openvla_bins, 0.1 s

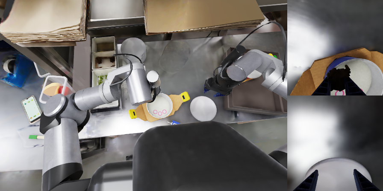R 364 -10 765, -1 29 96, 94 34 -10, 55. L 31 -7 699, 18 6 98, 97 -19 -16, 22. Camera 819, 0 -30 -95

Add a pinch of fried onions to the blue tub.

128 128 128 128 127 128 136 141 138 129 127 114 133 50
